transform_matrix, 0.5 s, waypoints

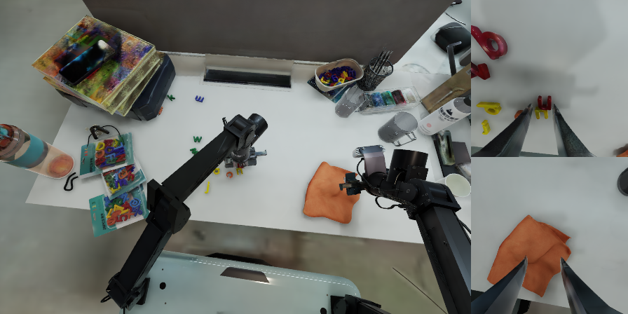R 360 -326 99, 40 7 -91, 19 -98 1, 50. L 405 25 20, -2 1 -100, 18 -98 -1, 32. Camera 157 11 739, 36 4 -93, 8 -100 -1
right matrix: 0.896 0.191 0.401 0.360 0.178 -0.981 0.071 -0.326 0.407 0.008 -0.913 0.099; gripper: 0.050
left matrix: 0.984 0.180 -0.017 0.405 0.180 -0.984 0.008 0.025 -0.015 -0.011 -1.000 0.020; gripper: 0.032

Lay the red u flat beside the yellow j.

right matrix: 0.898 0.189 0.398 0.360 0.170 -0.982 0.082 -0.327 0.406 -0.006 -0.914 0.099
left matrix: 0.986 0.168 -0.007 0.407 0.168 -0.986 0.001 0.023 -0.007 -0.003 -1.000 0.010; gripper: 0.000
